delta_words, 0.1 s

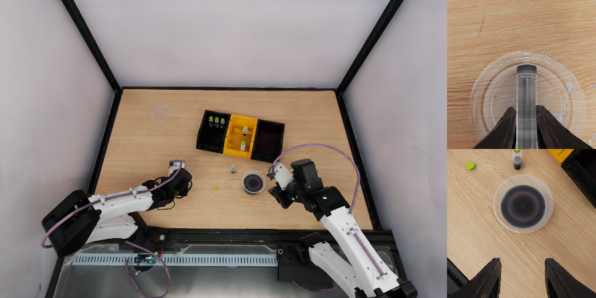R 182 808 300, -38 83 42, 73 -1 68, 35. L -174 934 380, 8 79 61, 99 0 -13, 15. Camera 968, 0 87 49, 100 0 0

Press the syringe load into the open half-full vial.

R right 0 open 1 L right 0 close 15
